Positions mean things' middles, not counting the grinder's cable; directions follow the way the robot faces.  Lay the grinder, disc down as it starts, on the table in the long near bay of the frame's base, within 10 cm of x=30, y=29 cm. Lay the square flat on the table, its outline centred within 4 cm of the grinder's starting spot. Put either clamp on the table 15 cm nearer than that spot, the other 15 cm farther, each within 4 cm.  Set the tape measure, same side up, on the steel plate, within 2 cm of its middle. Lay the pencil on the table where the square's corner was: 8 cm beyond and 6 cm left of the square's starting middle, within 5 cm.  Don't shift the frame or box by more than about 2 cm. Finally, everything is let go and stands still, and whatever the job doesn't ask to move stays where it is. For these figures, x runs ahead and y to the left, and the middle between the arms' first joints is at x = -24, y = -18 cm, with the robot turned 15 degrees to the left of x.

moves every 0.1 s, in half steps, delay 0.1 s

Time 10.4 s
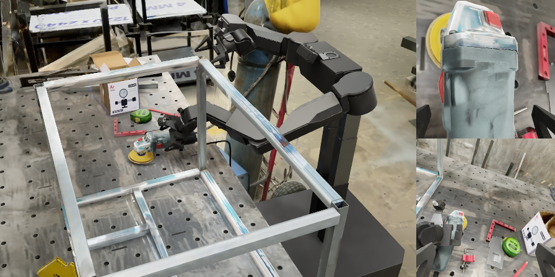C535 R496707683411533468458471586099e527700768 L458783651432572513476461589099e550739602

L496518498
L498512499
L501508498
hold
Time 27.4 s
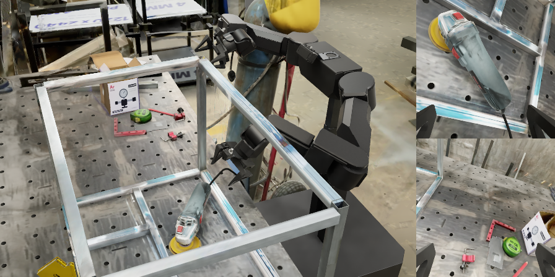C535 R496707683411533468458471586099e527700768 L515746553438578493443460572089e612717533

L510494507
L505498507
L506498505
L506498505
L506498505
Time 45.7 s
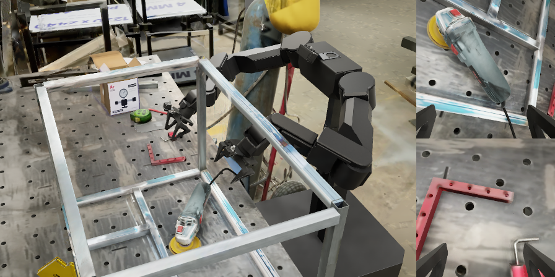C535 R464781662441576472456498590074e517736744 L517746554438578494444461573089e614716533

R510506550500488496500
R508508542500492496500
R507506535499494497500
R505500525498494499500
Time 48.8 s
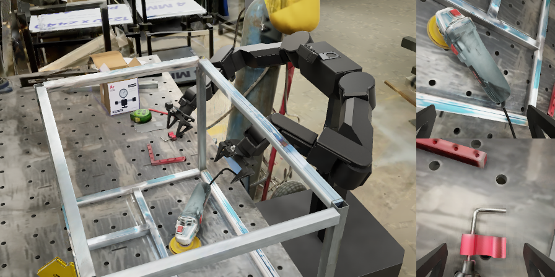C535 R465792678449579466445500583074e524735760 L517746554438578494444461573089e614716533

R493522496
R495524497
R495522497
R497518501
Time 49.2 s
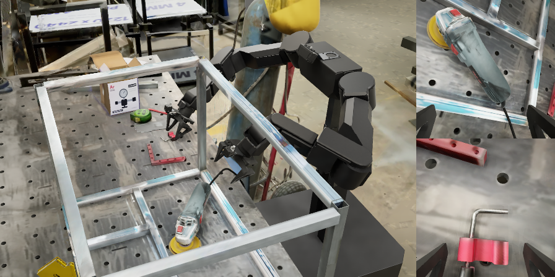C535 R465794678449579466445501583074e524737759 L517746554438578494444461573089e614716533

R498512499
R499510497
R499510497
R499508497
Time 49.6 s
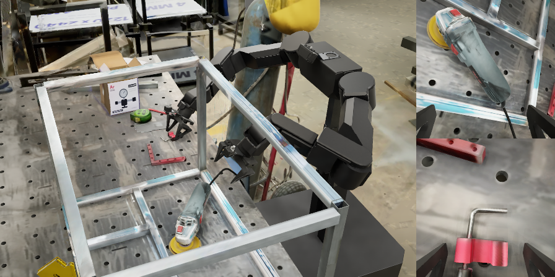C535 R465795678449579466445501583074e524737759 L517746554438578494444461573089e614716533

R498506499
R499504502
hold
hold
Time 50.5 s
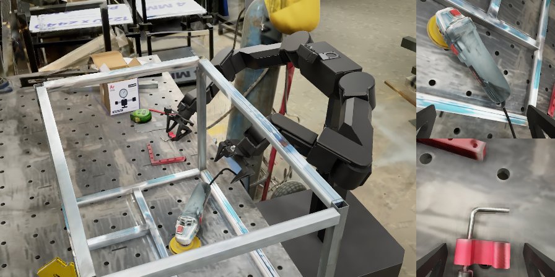C535 R465796677450579466445501583060e524737758 L517746554438578494444461573089e614716533

R500500500500500500460
R499500502500500500460
R499498502500500500460
R499498502500500500460
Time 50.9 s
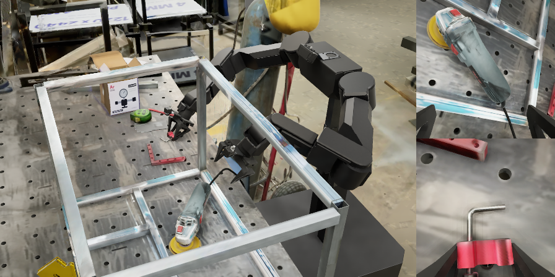C535 R465796677450579466445501583049e524737758 L517746554438578494444461573089e614716533

R497486501
R497474501
R498452499
R496430495
R495426493496498507490
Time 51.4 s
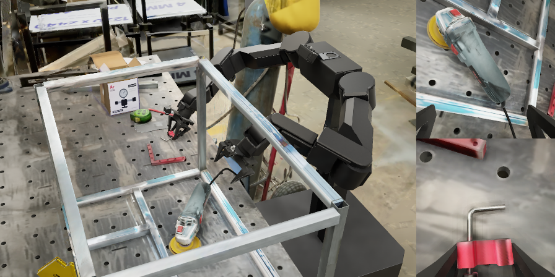C535 R465792677451581468445500584049e523736758 L517746554438578494444461573089e614716533

R496438495496498507490
R501462498
R498472499
R496480498
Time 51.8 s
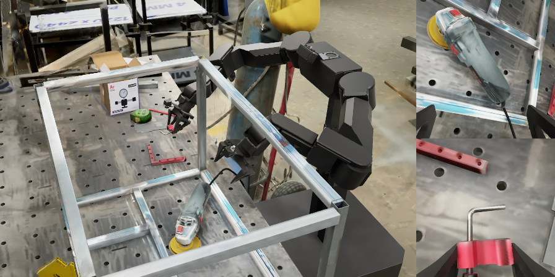C535 R465787677450580467444499583049e523733759 L517746554438578494444461573089e614716533

R496480500
R496480500
R496480500
R496484498
R499490497
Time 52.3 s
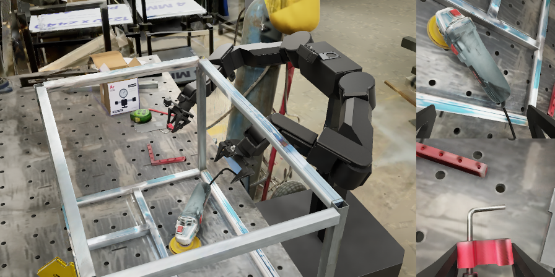C535 R464785677449579466444499583049e523732760 L517746554438578494444461573089e614716533

R501496498
hold
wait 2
R482498486500504500490
R466500474500508500490
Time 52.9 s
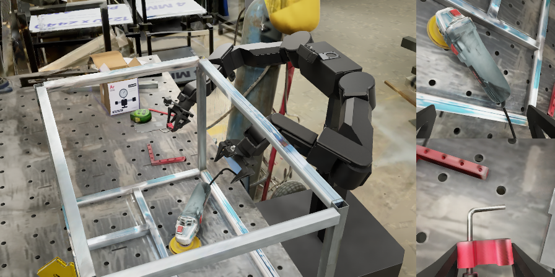C535 R464784677449579467445499583049e522732758 L517746554438578494444461573089e614716533

R448502457500510500490
R442506446501512498490
R437508452501514498490
R457508474501510498490
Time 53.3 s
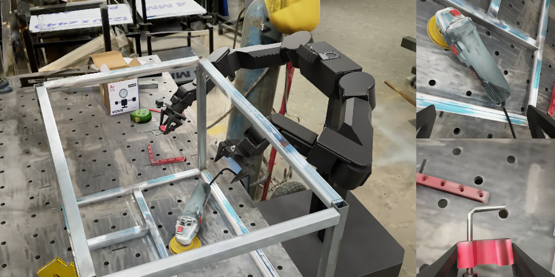C535 R454783667447579469451501587049e518733748 L517746554438578494444461573089e614716533

R457512478503510499490
R450512465503512499490
R435508455503514499490
R459506461501508498490
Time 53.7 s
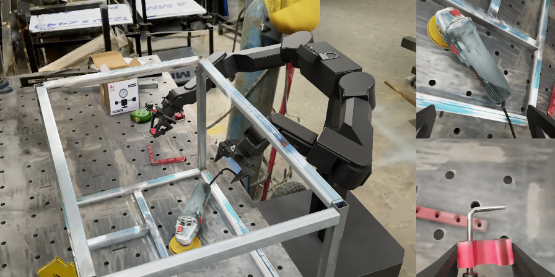C535 R445783661445579473457501590049e514733737 L517746554438578494444461573089e614716533

R456510471503510499490
R446514470503514499490
R432510465503518499490
R461506462503510499490
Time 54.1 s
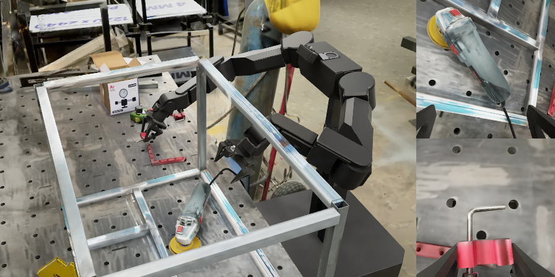C535 R435783654443579478464501593049e512732724 L517746554438578494444461573089e614716533

R469524477503508499490
R467544490503508499490
R465550502504512497490
R477542493502508496490
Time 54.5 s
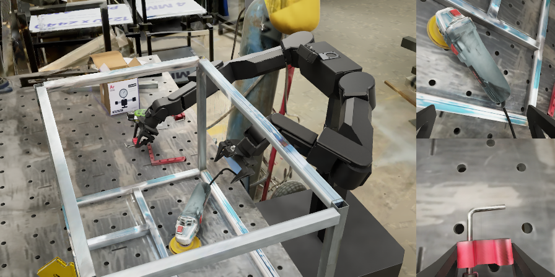C535 R429787650442579480467499595049e511732711 L517746554438578494444461573089e614716533

R486532488
R490528497
R493526505
R496526503
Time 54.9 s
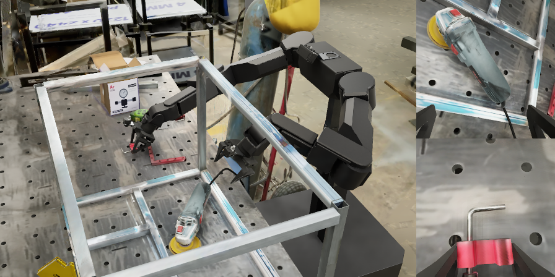C535 R427791648442579481468499595049e512732704 L517746554438578494444461573089e614716533

R502528496
R505530494
R505530496
R505530498
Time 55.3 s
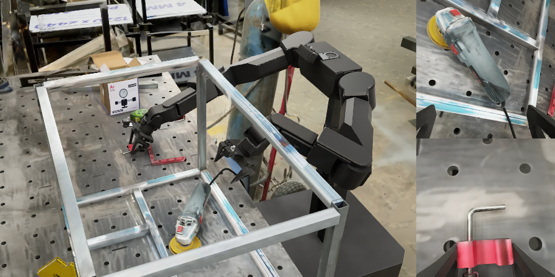C535 R425793648441578481468499595049e512732703 L517746554438578494444461573089e614716533

R507526499
R510522498
R509518496
R509518496
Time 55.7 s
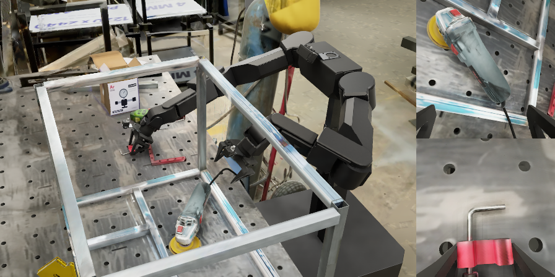C535 R425794648441579482469499595049e512733702 L517746554438578494444461573089e614716533

R509516496
R509516496
R507514495
R505508496
hold
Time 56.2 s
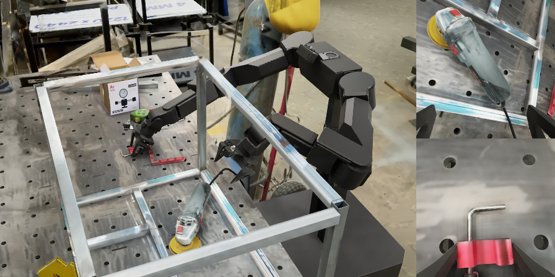C535 R426796648442579481469500595049e512734701 L517746554438578494444461573089e614716533

hold
hold
R499502502500502500524
R499500502500502500524
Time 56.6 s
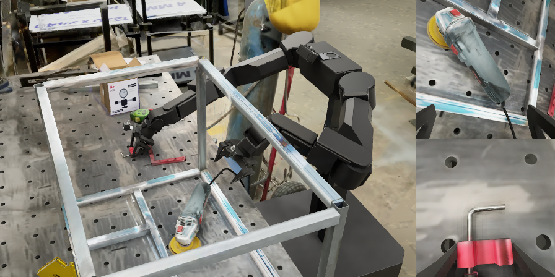C535 R426796648442579481469500595049e512734701 L517746554438578494444461573089e614716533

R500500500500500500521
hold
hold
hold
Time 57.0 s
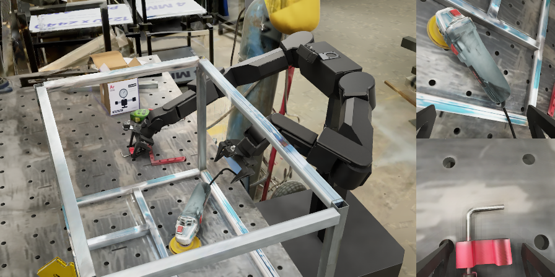C535 R426796648442579482469499595070e512734702 L517746554438578494444461573089e614716533

hold
R503480499
R506460501
R516426504501490503505
R519400525503484504505
R521412547504472505500
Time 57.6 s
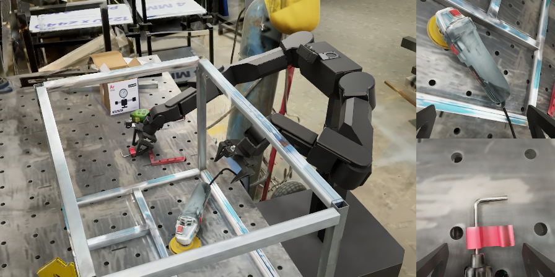C535 R431788650446582480467501594074e511732710 L517746554438578494444461573089e614716533

R529444553508464502500
R526482538509476500500
R526498541509476500500
R536500548510466498500
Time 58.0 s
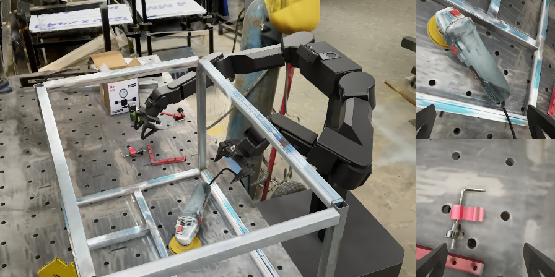C535 R434780658450582474452498588074e511727727 L517746554438578494444461573089e614716533

R526500538507478499500
R518502561510482498500
R532504559511468497500
R525500540507480499500
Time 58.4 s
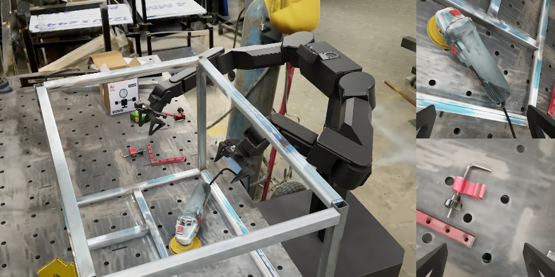C535 R442780666459585467431495572074e513725738 L517746554438578494444461573089e614716533

R517500558510484498500
R534500556511468497500
R524498541507480499500
R514492556507484499500
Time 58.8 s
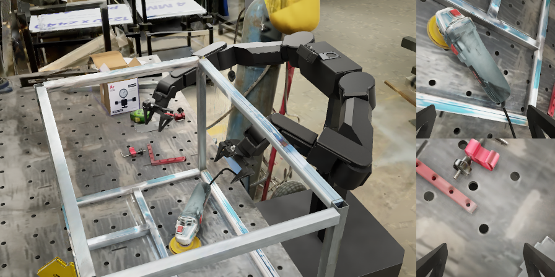C535 R446782676466588466422493562074e515723747 L517746554438578494444461573089e614716533

R530494556509468496500
R518494543507482499500
R513496558509486500500
R533496558511468497500
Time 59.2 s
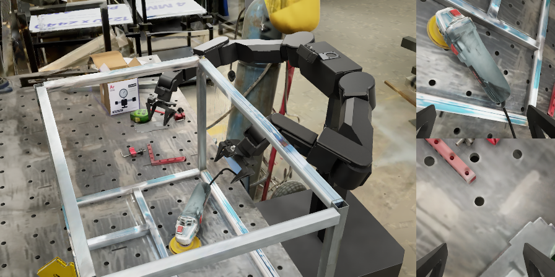C535 R451781683475590464411494546074e518720754 L517746554438578494444461573089e614716533

R518496548507482499500
R510496559507486499500
R529498562511470497500
R512498551509484500500
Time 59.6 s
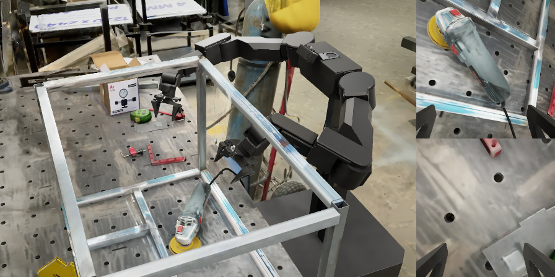C535 R460781690487592463403496524074e520718758 L517746554438578494444461573089e614716533

R505498565509488500500
R523500568511472497500
R509498556509486500500
R505500561509488500500
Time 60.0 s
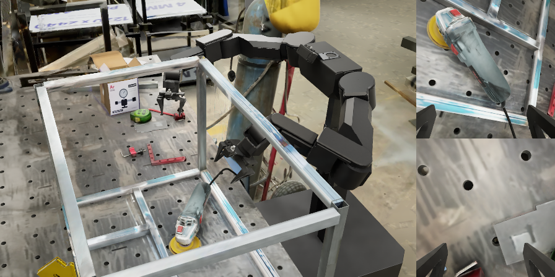C535 R463781700493594466401497511074e522716761 L517746554438578494444461573089e614716533

R520504557510476498500
R511506553509486500500
R508508551509488500500
R511508544507486499500
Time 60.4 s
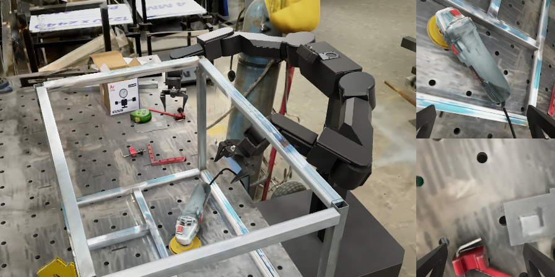C535 R468782708500595469400498494074e523715763 L517746554438578494444461573089e614716533

R506508537507490499500
R504506536506492501500
R503506533504494500500
R501502525
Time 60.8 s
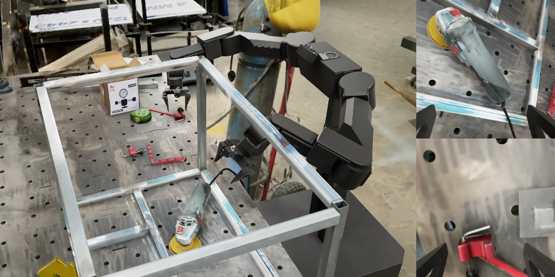C535 R470784712504596472401499485074e523715764 L517746554438578494444461573089e614716533

R500504522504498500500
R503508524504496500500
R503508524504496500500
R505510525504496500500
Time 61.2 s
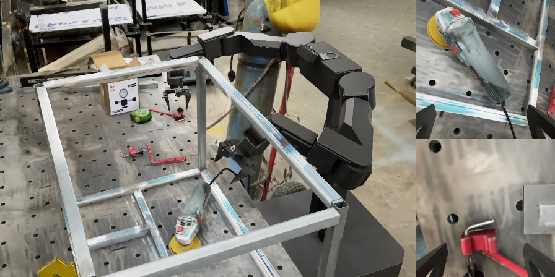C535 R471784714505596473402500482074e523715764 L517746554438578494444461573089e614716533

R502508521503498499500
R500506518e501490503
R496504516e501488503
R497502519505500503500
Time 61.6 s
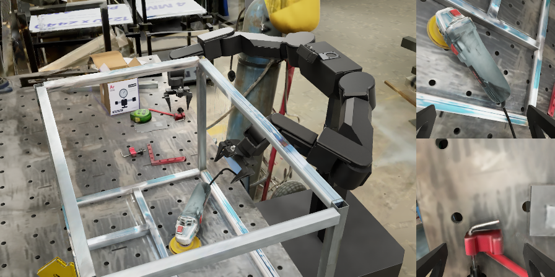C535 R472786715507596473402501480074e523715764 L517746554438578494444461573089e614716533

R495498513
R498496513
R498498508
R498498504
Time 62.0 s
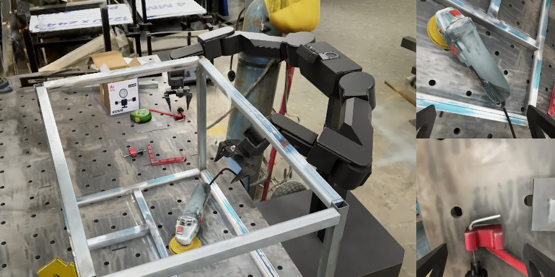C535 R471786716506596474402501480074e524714765 L517746554438578494444461573089e614716533

R498498504
hold
hold
hold
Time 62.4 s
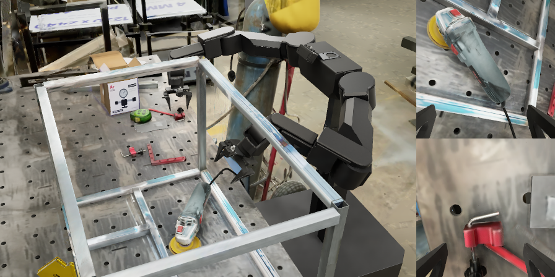C535 R471786717505596474402500480074e524714765 L517746554438578494444461573089e614716533

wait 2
R500512500
R503524499501496498500
R505532494
R505538494501496498500
R505534489
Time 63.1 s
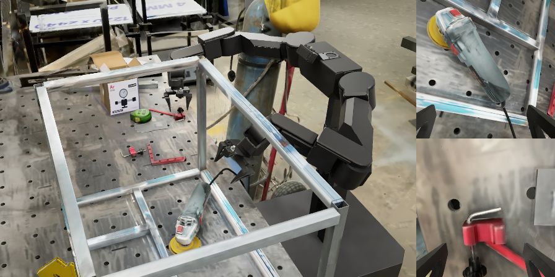C535 R471790719505597476402500478074e524716765 L517746554438578494444461573089e614716533

R505526482496496498500e490502484
R504522488e490496484
R507520495504494497500
R503516490
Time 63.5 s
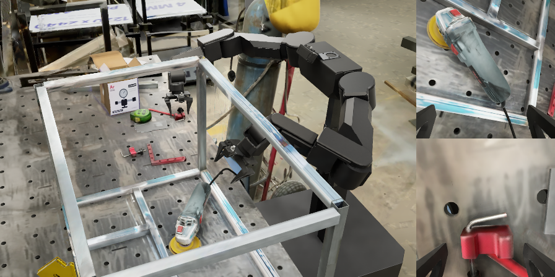C535 R471794719506597475403500477074e523717764 L517746554438578494444461573089e614716533

R503518486
R504520488501496498500
R505518491
R505514491e493498487
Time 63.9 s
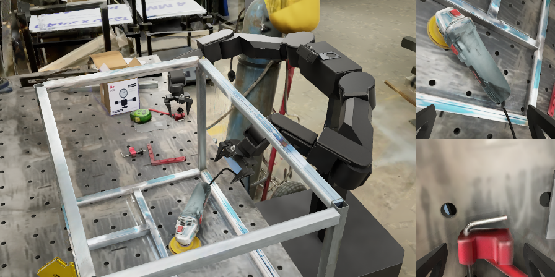C535 R471796718506597475403500475074e523717763 L517746554438578494444461573089e614716533

R502508492e494496490
R504506497
R500500491
R500502491
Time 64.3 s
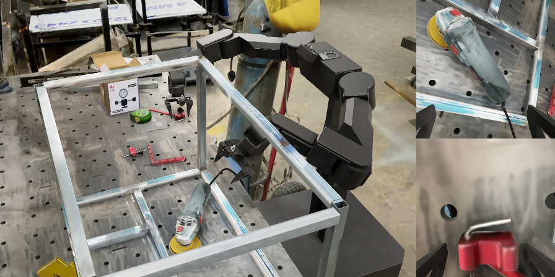C535 R472797718507597475403500475074e522717762 L517746554438578494444461573089e614716533

R500502491
R500502496
hold
hold
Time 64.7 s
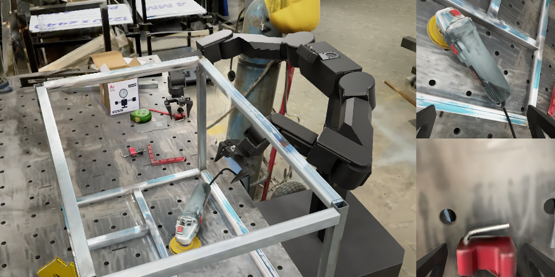C535 R472797717507597475403500474074e522717762 L517746554438578494444461573089e614716533

hold
R500500500500500500460
R502500501500500500460
R500500500500500500460
R502500501500500500460
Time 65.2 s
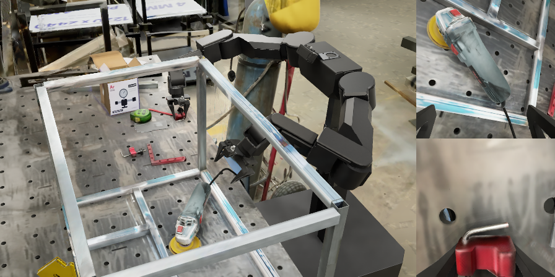C535 R471797717507597475403500475047e522717762 L517746554438578494444461573089e614716533

R500500500500500500460
R502500501500498500460
R502488501
R500474500
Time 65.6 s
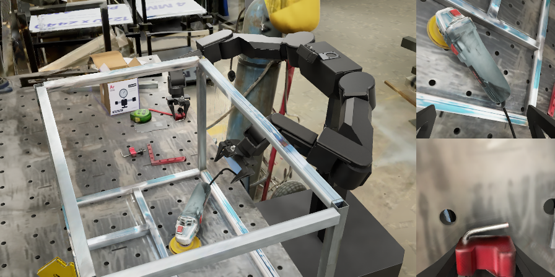C535 R472797717507597476403501474047e522716762 L517746554438578494444461573089e614716533

R496452498
R497438496
R497446501
R500460504e503460504
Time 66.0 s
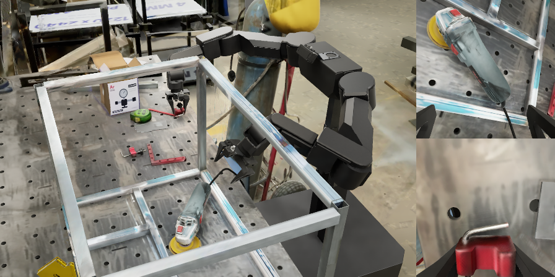C535 R471787716507597476403500474047e522712762 L517746554438578494444461573089e614716533

R504480502e500472500
R503490504
R504498500
R504498500
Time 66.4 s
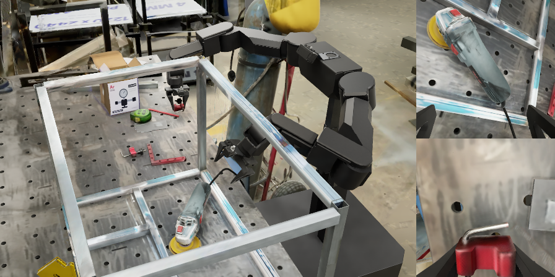C535 R471785717507597476404500474047e522708762 L517746554438578494444461573089e614716533

R504498500
R504498500
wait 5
R506500483500506500490
R513500466500510500490
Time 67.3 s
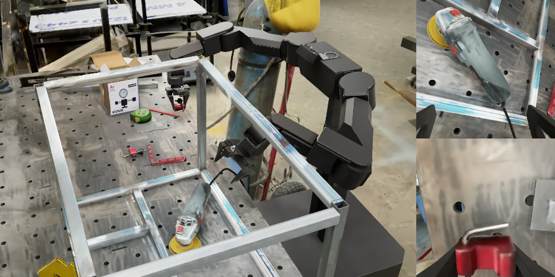C535 R471784714506596473403500478047e522708762 L517746554438578494444461573089e614716533

R525506452504508500490
R527500438503514499490
R528498440503510499490
R530498437500508500490
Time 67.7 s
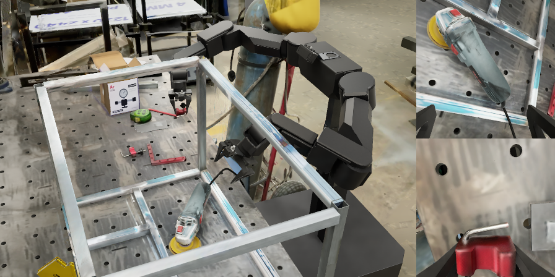C535 R475785704503597475401501489047e522707762 L517746554438578494444461573089e614716533

R529498430500512500490
R534498430500510500490
R534500425500510500490
R535500419500510500490
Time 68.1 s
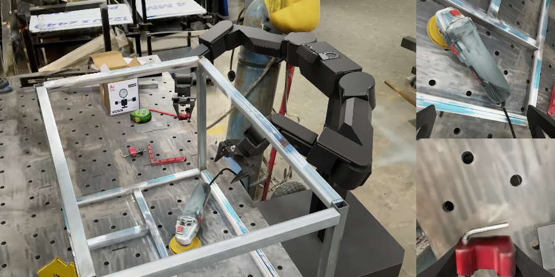C535 R479784693499597474400500504047e521707760 L517746554438578494444461573089e614716533

R538502421501508498490
R538500421501508498490
R537502423500510500490
R540504422499510497490
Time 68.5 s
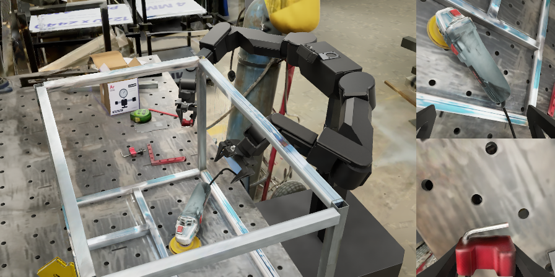C535 R483784679495597475401499517047e518708755 L517746554438578494444461573089e614716533

R541502420499510497490
R536500417500512500490
R539500419498510499490
R539500419498508499490
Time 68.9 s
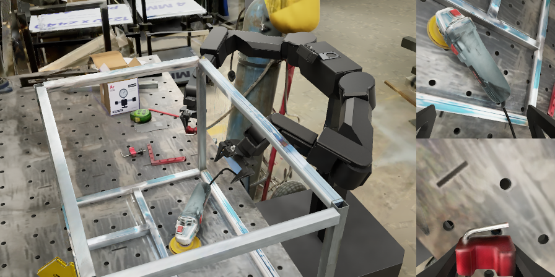C535 R489784665492597476404499529047e515710747 L517746554438578494444461573089e614716533

R536500422498512499490
R536500422498512499490
R532518438498506499490
R523532456
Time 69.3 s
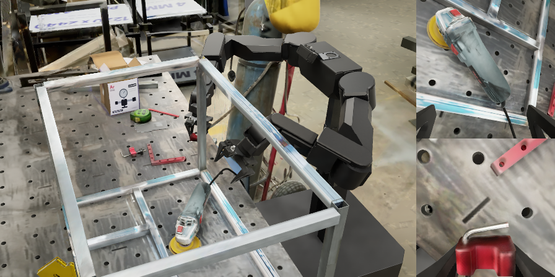C535 R494785653490597477408500539047e512713737 L517746554438578494444461573089e614716533

R512538472500502500490
R505532478
R504526479502502501490
R495524488
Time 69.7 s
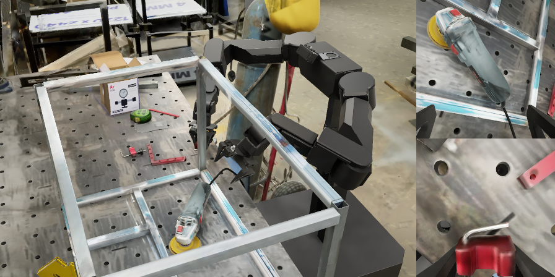C535 R497791648491597476408502540047e511717733 L517746554438578494444461573089e614716533

R495522493
R492522498
R495522497
R496522495
